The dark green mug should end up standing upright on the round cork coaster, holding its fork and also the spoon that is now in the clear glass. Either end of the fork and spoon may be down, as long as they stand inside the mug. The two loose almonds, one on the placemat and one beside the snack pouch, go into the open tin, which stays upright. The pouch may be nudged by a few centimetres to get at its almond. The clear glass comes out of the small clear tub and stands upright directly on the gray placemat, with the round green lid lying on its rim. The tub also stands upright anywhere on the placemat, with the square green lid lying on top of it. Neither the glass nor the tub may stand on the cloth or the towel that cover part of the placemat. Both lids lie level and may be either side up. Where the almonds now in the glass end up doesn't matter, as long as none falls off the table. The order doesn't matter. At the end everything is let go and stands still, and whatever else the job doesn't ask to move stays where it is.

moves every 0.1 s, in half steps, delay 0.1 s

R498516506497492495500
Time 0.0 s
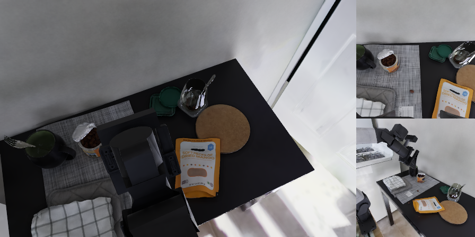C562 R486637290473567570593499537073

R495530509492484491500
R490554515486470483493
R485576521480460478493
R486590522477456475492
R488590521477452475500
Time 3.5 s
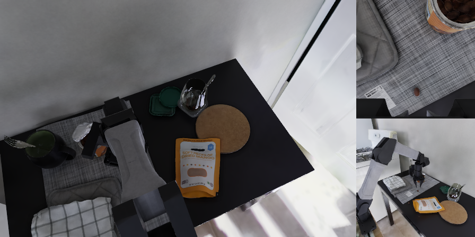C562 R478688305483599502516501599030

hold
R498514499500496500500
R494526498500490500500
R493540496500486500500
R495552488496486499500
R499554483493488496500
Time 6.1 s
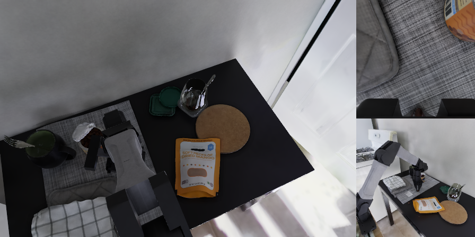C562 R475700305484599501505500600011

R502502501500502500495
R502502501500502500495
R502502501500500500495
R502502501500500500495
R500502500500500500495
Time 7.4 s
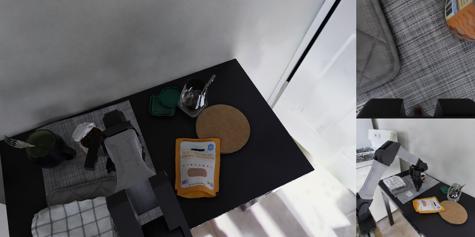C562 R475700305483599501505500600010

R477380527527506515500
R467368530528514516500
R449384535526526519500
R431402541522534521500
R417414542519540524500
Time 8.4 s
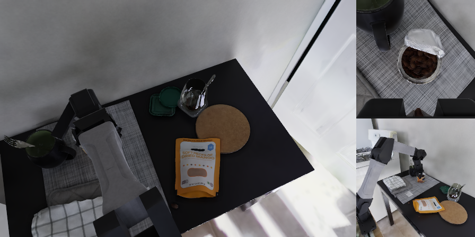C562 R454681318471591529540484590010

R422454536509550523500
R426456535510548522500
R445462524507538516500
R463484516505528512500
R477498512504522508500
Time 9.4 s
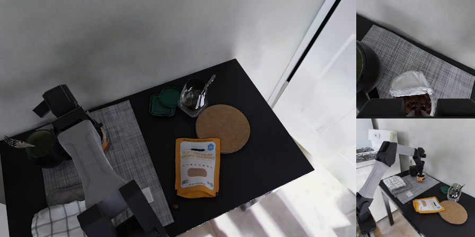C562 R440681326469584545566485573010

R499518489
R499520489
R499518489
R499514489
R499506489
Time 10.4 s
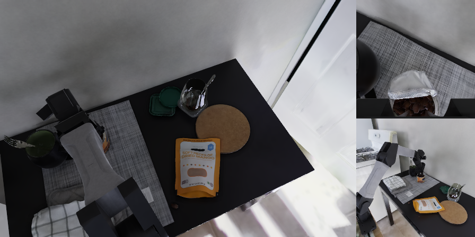C562 R440685326470584544567485573021

R498498490
R499498492
R502498494
R501494498
R500494500
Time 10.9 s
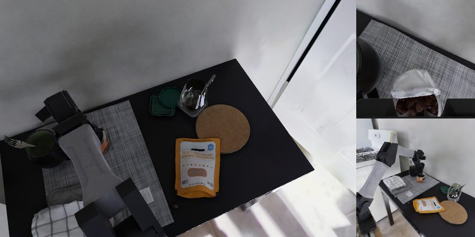C562 R439686325471585544567486573021

R499492502
R499492502
R499492502
R499492502
R499492502
R499492502
R499492502
R499494502
R499494502
R499492502
R499494502
R497476503505500504500
R496458505508500506500
R498426506511500509500
R496392507515502513500
R519396493512514513500
R540412481510528513500
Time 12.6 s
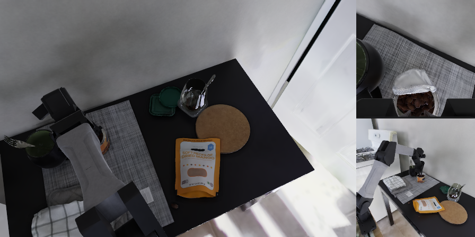C562 R440677324469583547569485571021

R557448467501538511500
R565480463494544508500
R567502457492546506500
R572508459492548506500
R575504461494550508500
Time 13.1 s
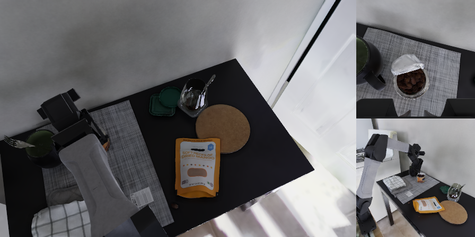C562 R450673313478584550583489555021

R575500467495552509500
R575502467495552509500
R574506465495552509500
R572510464495552509500
R571514463495552509500
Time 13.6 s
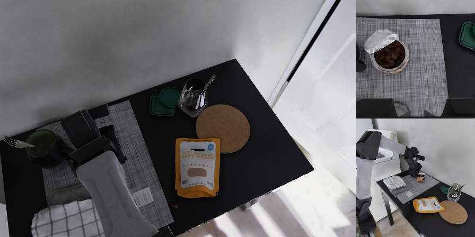C562 R464676303491587549596494528021

R571514463495552509500
R569514464495552509500
R569514464495550509505
R569516462495550509505
R570518457494550508500
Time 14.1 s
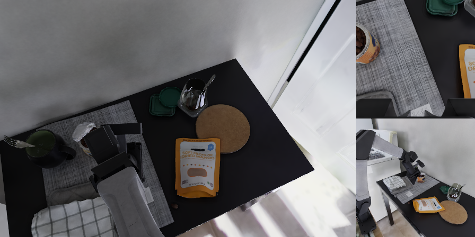C562 R475680294502589546600497502024

R569518456494550508500
R569520456492550506500
R569520456492550506500
R547512472496536505500
R542512475498532506500
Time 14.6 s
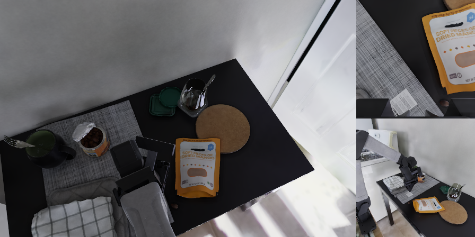C562 R488685284512592538596498473025

R541510477498530506500
R543512474496530505500
R531508482497524503500
R524506484497520503500
R526506485497518503500
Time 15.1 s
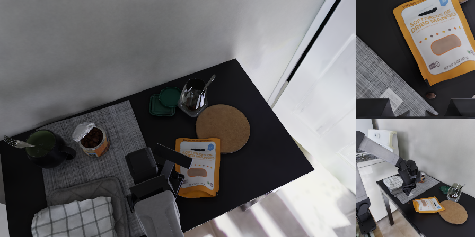C562 R494687279516593533591499458025

R529506485497518503500
R526506485497516503500
R520506486497514503500
R520506486497514503500
R520506486497514503500
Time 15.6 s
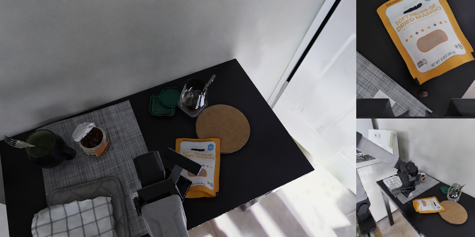C562 R498688277518593531587499451025

R517504489497512503500
R512502492499508502500
R508502494499506502500
R507502495
R507502495
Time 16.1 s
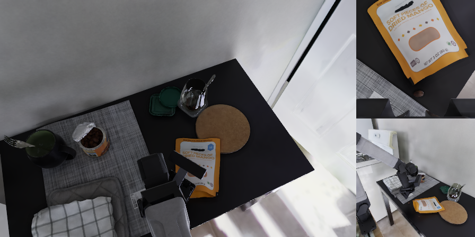C562 R499688276519594530585499447025

R507500495
R505500497
hold
hold
hold
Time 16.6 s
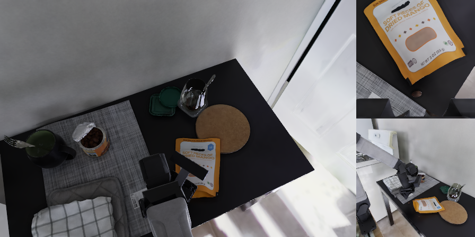C562 R500689275519594529584499446025

hold
R499500502501508498500
R499502502503518497500
R499502504505532494500
R499504510509542489500
R498504514510548488500
R496506520512550486500
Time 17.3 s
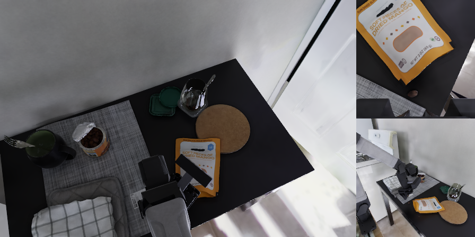C562 R501689273527593525572498431025

R495504527512552486500
R492498538516554487500
R490498539519554487500
R490498539519554487500
R490502536519552487500
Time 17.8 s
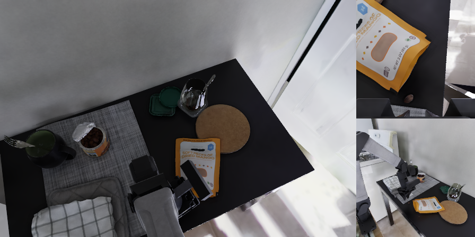C562 R502690274543589515545494411025

R489504538519552487500
R489516535519542490500
R487528534516530493500
R488524529512518495500
R492524525508508496500
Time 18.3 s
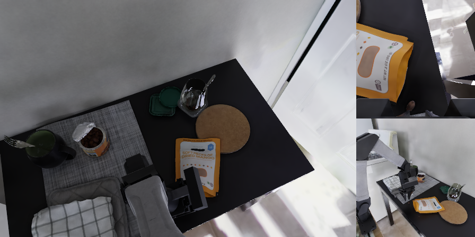C562 R502693275551586508521497402025

R492522525508502496500
R496524520505500497500
R501526511
R506526505498498493500
R507528501495498493500
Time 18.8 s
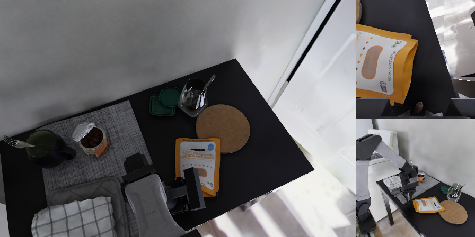C562 R501695279550586511518502402025

R506530500495498493500
R506530500497496495500
R506526500497496495500
R507520498495496493500
R506518500495498493500
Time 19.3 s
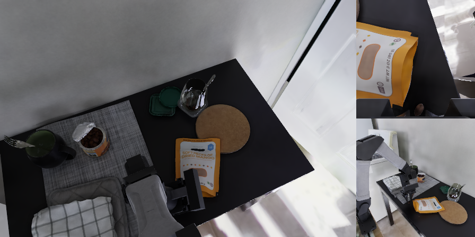C562 R501698279550586511518502402025

R506516500495498493500
R506516500497498495495
R504514501497496495495
R503512503498498496495
R502506501498498496495
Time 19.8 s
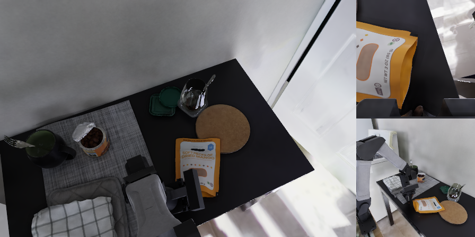C562 R502699278552585510518501402018

R500502503498498499495
R499500502500498500495
R497500503500498500495
R499500502500498500495
R499500502500498500495
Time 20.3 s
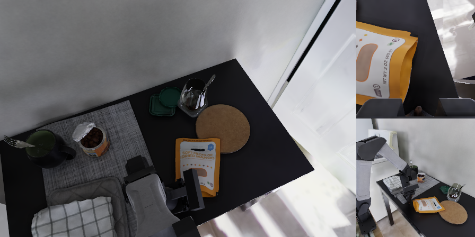C562 R502700279553584510518500402011

R499500502500498500495
R499500502500500500495
R499500502500500500509
hold
hold
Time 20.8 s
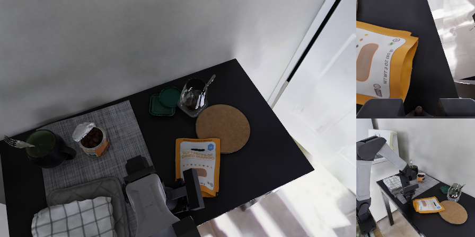C562 R502700279553584510519500402011

hold
R494482500
R491464498
R489426504
R483394514509500505500
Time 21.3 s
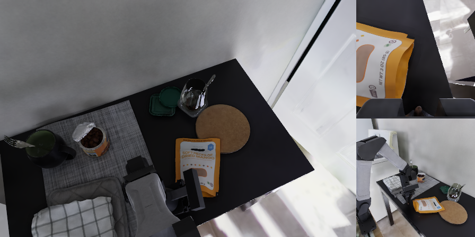C562 R504698275555583505519493402011

R463382534517492511500
R447386547520484514500
R435416552517470514500
R428440551511458515500
R426456550508452515500
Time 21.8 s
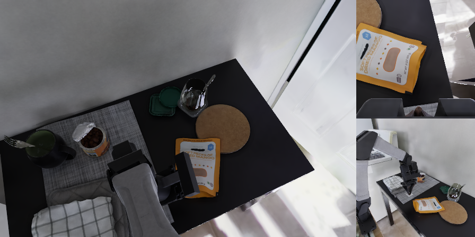C562 R496682283551585516531499405011

R422464552508448515500
R420474548504446514500
R420482542498444512500
R418486541497442510500
R418484541498442512500
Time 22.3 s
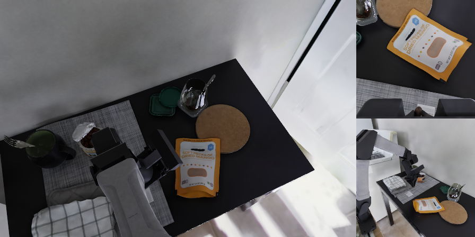C562 R484678294538586534556507418011

R415482541500440513500
R415482541500440513500
R415482541498440512500
R415484538498438512500
R412482539500438513500
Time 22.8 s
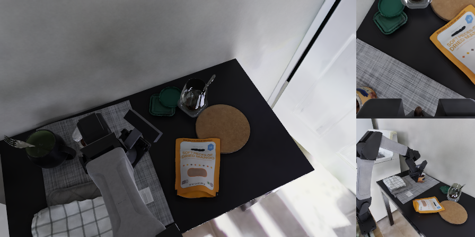C562 R469678306518587546582513444011

R412482539500438513500
R411480537500438513500
R410480539502438513500
R410480539502438513500
R411478540502438513500
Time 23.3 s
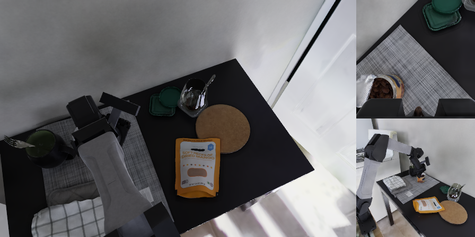C562 R455677316497587549595518475011

R412480539501438514500
R418484535501440514500
R440486518501454511500
R457504508499466510500
R468514504499476507500
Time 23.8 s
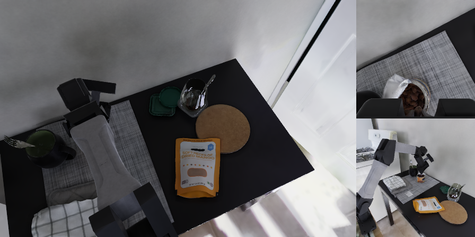C562 R444677324479586546597522503011

R469520508501480508500
R474518506499484507500
R477512502499488507500
R482508500499490507500
R484504500502494507500
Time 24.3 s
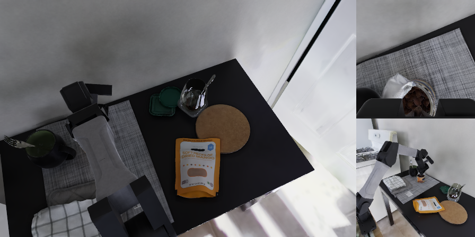C562 R441683325474586545597524511011

R488508498500494506500
R494518492496496505500
R497526485493496502500
R497526482492496501500
R496520483493496502500
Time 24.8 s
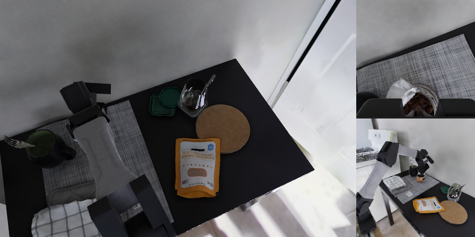C562 R440683327472584547596525512011

R497518485493496502500
R497514485493496502514
R497514485493496502511
R497514485493496502505
R498512487494496500500
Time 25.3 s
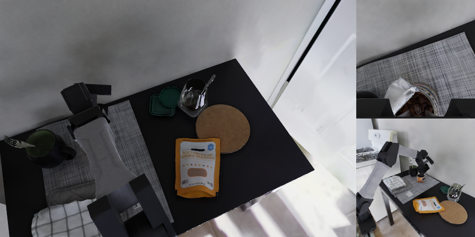C562 R440685326472584546596525512020

R496506492
R498502496
hold
hold
hold
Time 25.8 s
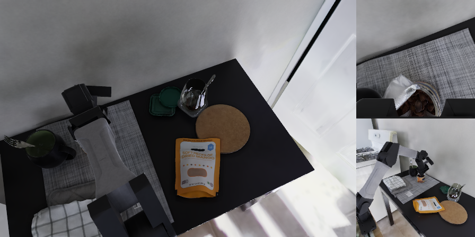C562 R440685325471585544596526513020

hold
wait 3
R497480503503500503500
R496464505506500505500
R495430506512500508500
R492396506518500510500
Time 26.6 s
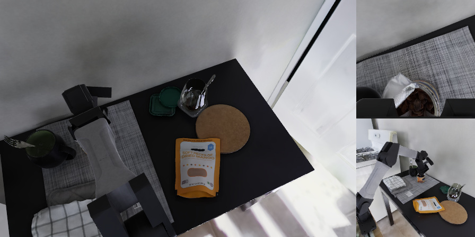C562 R440686325471585543596526513020

R486374491529492506500
R478356479540484502500
R473360464546478495500
R474382460547476488500
R477416465545476483506
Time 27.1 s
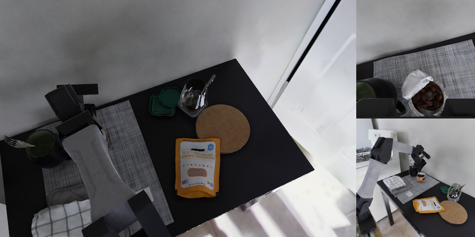C562 R434670319466578553593522529020

R482440475544478479506
R479456488544478479500
R474458494545478478500
R469458500544480479500
R471458504541484482500
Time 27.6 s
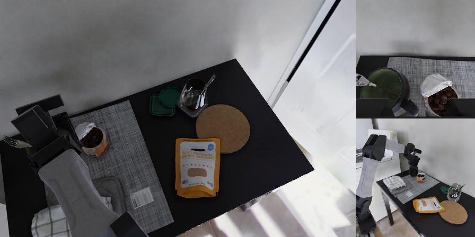C562 R426669314463568563587502549026

R475464508536488486500
R487478510527492486500
R492488509522494487500
R495496509517496489500
R494504508513496490500
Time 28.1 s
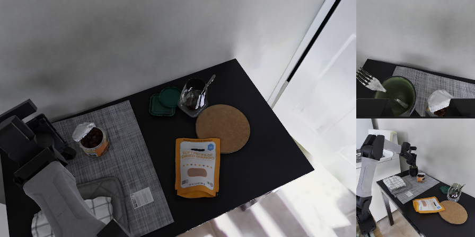C562 R419665316460559570582488556026

R493510505511496491500
R492512504511498491500
R489508504511498491500
R493504502508500494500
R497498503507500495500
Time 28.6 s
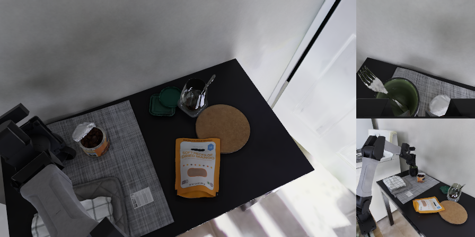C562 R417668315460558571578481559026

R500490506507502498500
R501486508507504501500
R502486507506504502500
R500488506506504502500
R503492503
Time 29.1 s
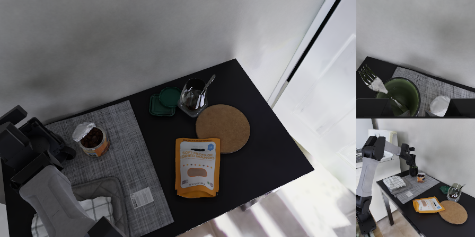C562 R417668316461557572578480559026

R503494500
R501496498
R501496498
R501494498
R501494498
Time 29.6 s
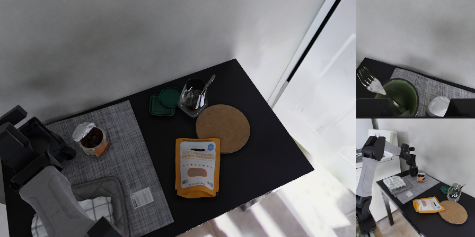C562 R417668316462556573579479558026

R500492500
R499490502
R499490502
R499490502
R495500512
R491508526
R487520537
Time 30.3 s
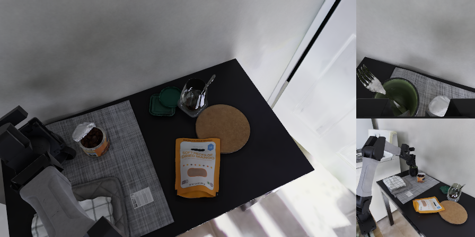C562 R417668317461556573579479558026

R481530544
R479538543
R486534538
R492528535
R491520532
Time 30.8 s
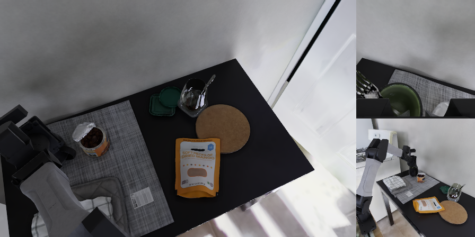C562 R414673320462556573579478558026

R490518531
R491522529
R492522528
R494524526
R494522526
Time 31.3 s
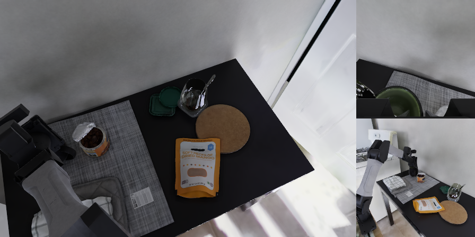C562 R413675322462556574579478557026

R495518525
R495514522
R495512522
R495510522
R496510520
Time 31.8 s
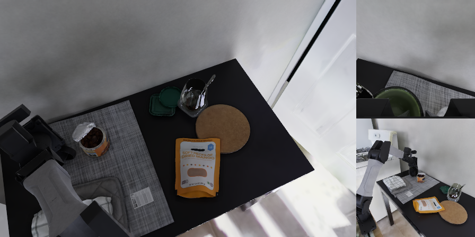C562 R413676323462556574579478557026

R496512520
R498512514497500500495
R499508507497500500495
R499502502498500499495
R498500499500500500495
